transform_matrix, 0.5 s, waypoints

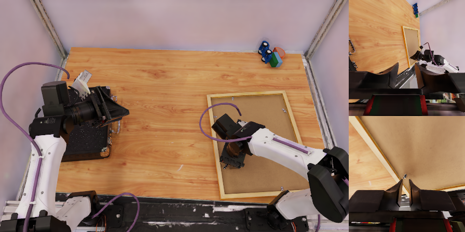R 180 -156 42, 23 -4 -97, -35 -94 -5, 19. L 256 197 253, 59 -68 -43, -14 -61 78, 51. Camera -171 12 950, 51 3 -86, 2 -100 -2
right matrix: 0.909 -0.345 0.232 0.180 -0.347 -0.937 -0.036 -0.156 0.230 -0.048 -0.972 0.042; gripper: 0.019
left matrix: 0.798 -0.135 0.588 0.256 0.401 -0.608 -0.685 0.197 0.450 0.782 -0.431 0.253; gripper: 0.051

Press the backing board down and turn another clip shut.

right matrix: 0.906 -0.344 0.248 0.184 -0.350 -0.936 -0.021 -0.151 0.239 -0.068 -0.969 0.043; gripper: 0.020
left matrix: 0.799 -0.136 0.586 0.256 0.401 -0.607 -0.686 0.196 0.449 0.783 -0.431 0.253
